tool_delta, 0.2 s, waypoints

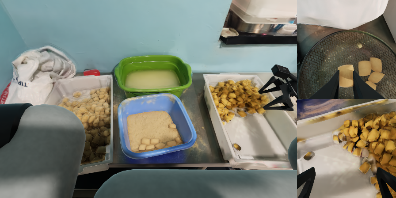R 456 406 403, -58 80 19, 31 0 95, 89. L -568 488 314, 7 84 53, 99 2 -16, 18. Base. Camera 585, 0 71 70, 100 -1 0

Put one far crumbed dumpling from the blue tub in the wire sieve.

R500500500499500500500 L493499540495502509498 B499500500
